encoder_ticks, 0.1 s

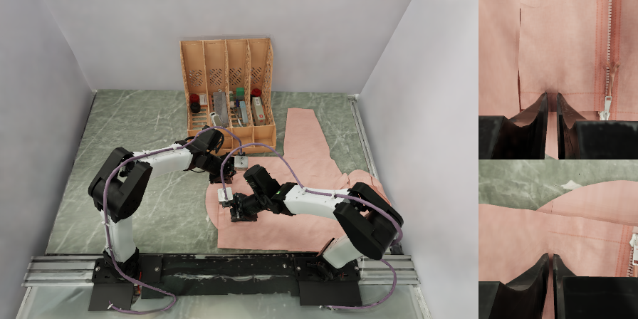R joints 47 87 36 -3 -36 -38, 156 -16 35, -10 75 -65, 99 12 -2, 5. L joints -36 110 67 -19 36 47, 295 -6 41, -2 -72 -69, -100 3 0, 7. Camera -169 -1 947, 52 -3 -86, -1 -100 3
2581,3041,2459,2015,1633,1619,5,1642,3302,2815,1836,2460,2584,7

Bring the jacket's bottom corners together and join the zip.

2582,3041,2459,2015,1633,1619,0,1645,3294,2806,1834,2459,2586,0
